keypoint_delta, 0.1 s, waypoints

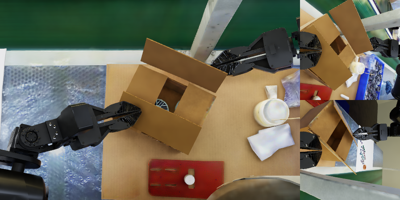R 137 715 175, -90 42 -15, -17 0 99, 0. L -42 717 72, 77 57 28, 34 0 -94, 0. Camera 891, -2 99 14, 100 2 0

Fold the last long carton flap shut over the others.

R484480471501502497501501497 L509516517498508488497508497
